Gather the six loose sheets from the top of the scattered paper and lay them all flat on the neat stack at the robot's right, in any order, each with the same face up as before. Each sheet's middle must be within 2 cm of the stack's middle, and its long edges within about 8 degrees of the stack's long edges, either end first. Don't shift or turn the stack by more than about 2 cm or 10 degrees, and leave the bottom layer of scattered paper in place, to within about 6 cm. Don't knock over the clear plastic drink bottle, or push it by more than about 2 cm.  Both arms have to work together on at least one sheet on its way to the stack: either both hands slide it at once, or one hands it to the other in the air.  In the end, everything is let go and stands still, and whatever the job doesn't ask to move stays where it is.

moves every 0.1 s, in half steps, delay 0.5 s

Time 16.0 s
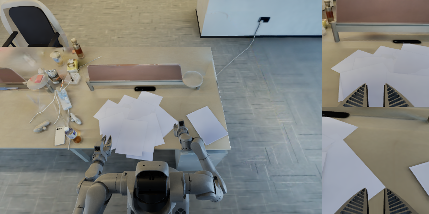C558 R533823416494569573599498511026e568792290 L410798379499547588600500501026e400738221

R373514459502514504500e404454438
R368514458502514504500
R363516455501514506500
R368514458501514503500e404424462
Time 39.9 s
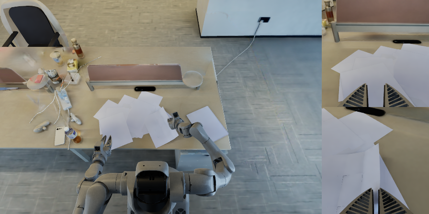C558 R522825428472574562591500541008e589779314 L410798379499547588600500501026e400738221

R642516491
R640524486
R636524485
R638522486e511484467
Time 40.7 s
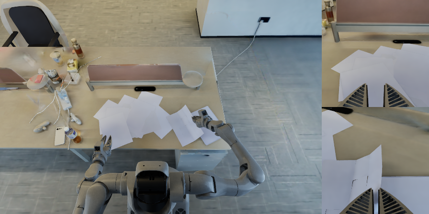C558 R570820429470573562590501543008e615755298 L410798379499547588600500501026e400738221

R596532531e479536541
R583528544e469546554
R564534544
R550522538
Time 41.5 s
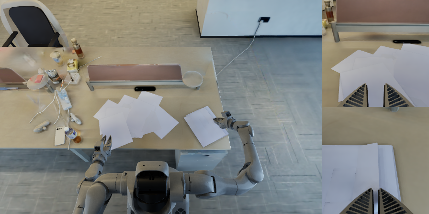C558 R614833431471575559590501544008e613757301 L410798379499547588600500501026e400738221

R498508496498498499520
R499508497498498499517
R499506497
R499504497
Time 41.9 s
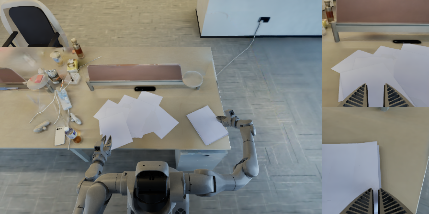C558 R620835436470574561590501543008e610760309 L410798379499547588600500501026e400738221

hold
hold
hold
hold
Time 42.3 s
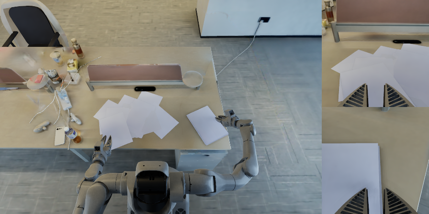C558 R620835436470574560590500544026e610760309 L410798379499547588600500501026e400738221

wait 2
R496470500
R491438499
R443444500
R398472498
R365496490497498501500
R363498490497496501500e481536486
R357498492e471546498
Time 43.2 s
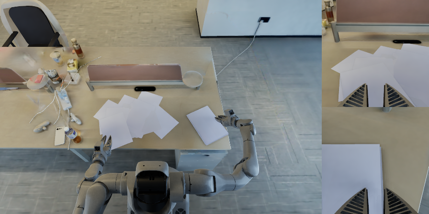C558 R619832436470574560589501545026e610759308 L410798379499547588600500501026e400738221

R355496495502498501500
R354492497
R356490498501496503500
R354488501
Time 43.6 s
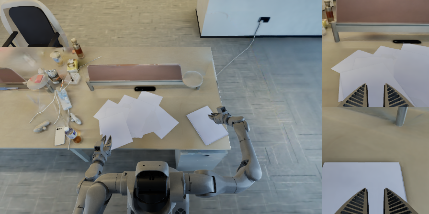C558 R596825437470574560589500545026e611760304 L410798379499547588600500501026e400738221

R356484505
R354484504
R352484503501496503500
R350486503501494503500e424530547
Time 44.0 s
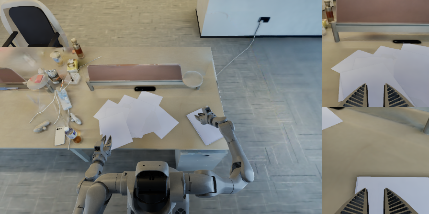C558 R572825436469574560589499546026e604768306 L410798379499547588600500501026e400738221

R353486506e420524545
R361484508
R357488503503498502500
R354494501
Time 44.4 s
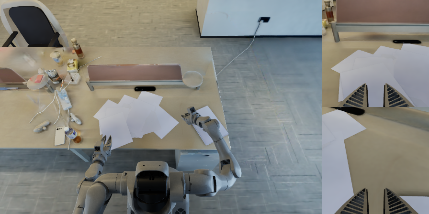C558 R541824436468574560588499547026e589778314 L410798379499547588600500501026e400738221

R356496500501496503500
R357496503e416496530
R359498504
R361496508501498503500
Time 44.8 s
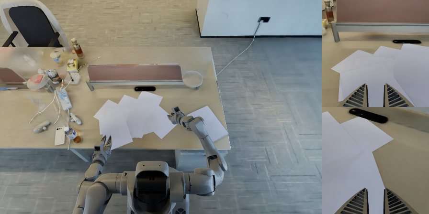C558 R517823437467573560587499549026e574783321 L410798379499547588600500501026e400738221

R359496507
R361498508502498501500
R360498505e428470526
R362498506501498503500e429464527
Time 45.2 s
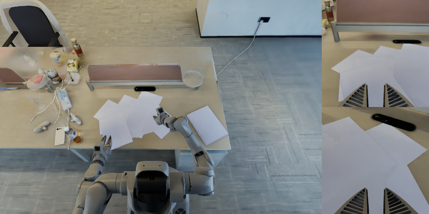C558 R488824436466573559586499551026e556784326 L410798379499547588600500501026e400738221

R366496511
R361498508502498501500
R354498504
R412494505
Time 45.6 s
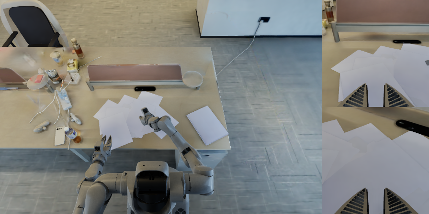C558 R457826436464573558585500553026e536780330 L410798379499547588600500501026e400738221

R466488502
R500496504
R502498504
R502498504
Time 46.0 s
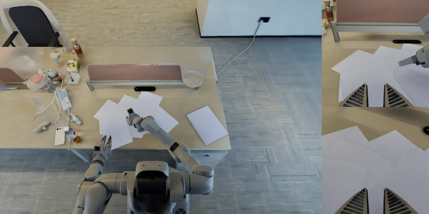C558 R430828437463573558585500553026e523772333 L410798379499547588600500501026e400738221

R502498504
hold
hold
hold
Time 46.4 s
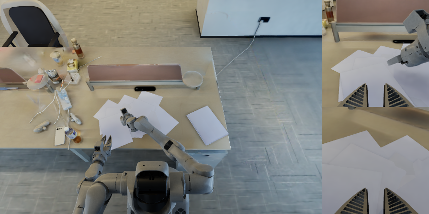C558 R426827437463572558584500554026e517768334 L410798379499547588600500501026e400738221

R491526518
R478552536
R477554533
R481542526
R490534513
R495526504e498494503
R497514501e505502503
R505502508
R503502502502500501474
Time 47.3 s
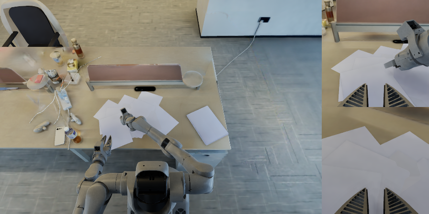C558 R423836442463572558585500553026e513763336 L410798379499547588600500501026e400738221

R501502498500500500474
R500504496500500500491
R499504497500500500493
R499482497500500500493
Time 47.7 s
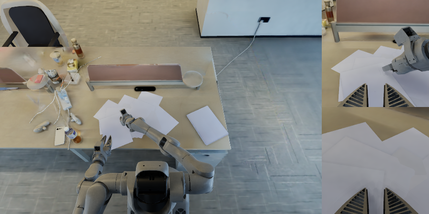C558 R422840443463572559585500553026e511761336 L410798379499547588600500501026e400738221

R499462497500500500493
R499472497
R501494498e513500510
R504502498e509498508
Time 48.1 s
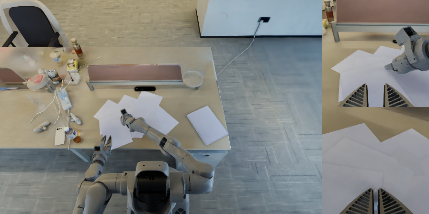C558 R422840444463572559585500553008e511761336 L410798379499547588600500501026e400738221

R506494509
R503494507
R501498503
hold
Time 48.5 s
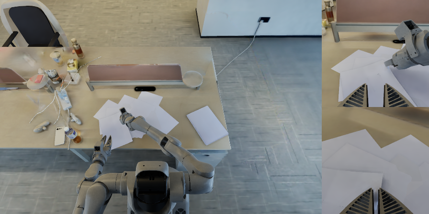C558 R421836442462572558584500554008e513762337 L410798379499547588600500501026e400738221

hold
hold
hold
R532482501
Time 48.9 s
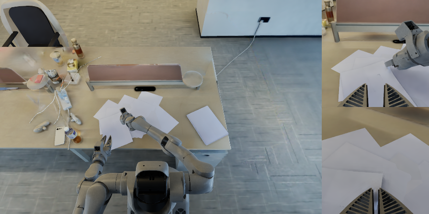C558 R422835444463572559585500553008e514762338 L410798379499547588600500501026e400738221

R566464501
R591460502
R594466500498498499493
R600470501
R609474502
R619484501
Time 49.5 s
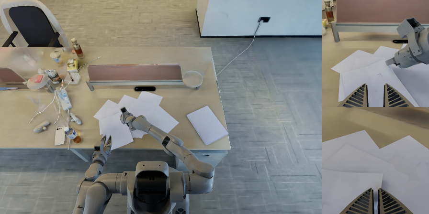C558 R427831444462571560584500554008e520765339 L410798379499547588600500501026e400738221

R624492501
R634500500
R637506500498498499493
R639510499
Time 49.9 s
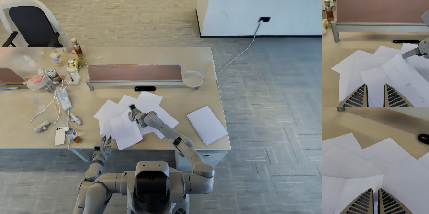C558 R445823444462571559584500554008e536771341 L410798379499547588600500501026e400738221

R643510501
R642510499498498499493e622484477
R642510499e623474473
R645504505
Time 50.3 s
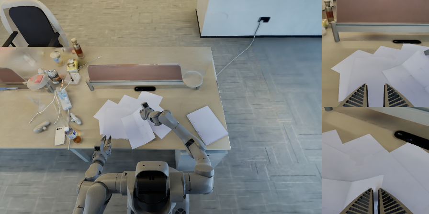C558 R469820445461571559584500555008e554774339 L410798379499547588600500501026e400738221

R643502504
R644504502501500498493
R646504503
R645504505501498498493
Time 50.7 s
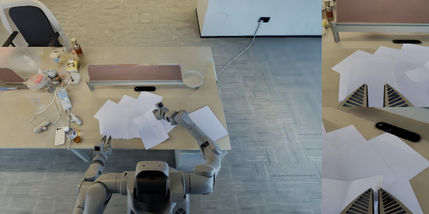C558 R496822445460572557583501556008e576773335 L410798379499547588600500501026e400738221

R643504504
R648504504
R646504503e543470461
R645502505e533474466
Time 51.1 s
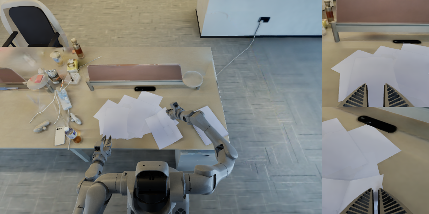C558 R522822445460572557582501557008e594766328 L410798379499547588600500501026e400738221

R640510497498500499493
R641506500
R643504504501500498493
R634510508
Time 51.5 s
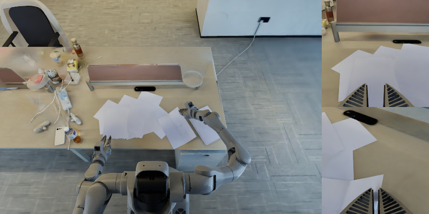C558 R549821447459571557582500558007e606758320 L410798379499547588600500501026e400738221

R627510515e488508519
R609520525e471520539
R588536529499500502493
R572540535
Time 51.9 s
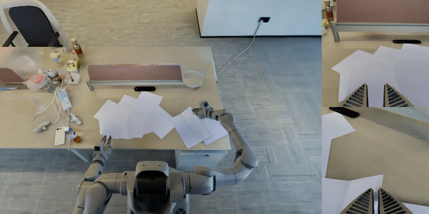C558 R575823446458572556581501559007e611754317 L410798379499547588600500501026e400738221

R568528547
R546520540
R527508536
R508496526
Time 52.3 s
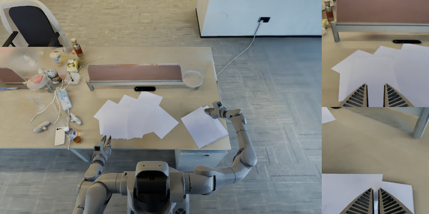C558 R596828449460572556581500558007e608755321 L410798379499547588600500501026e400738221

R494488517
R493492507502496501520
R498500499500496500520
R500500500500498500517
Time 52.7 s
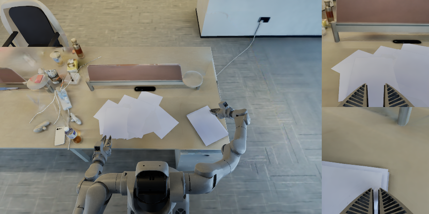C558 R610836454460573556581501558007e596756337 L410798379499547588600500501026e400738221

hold
hold
hold
hold
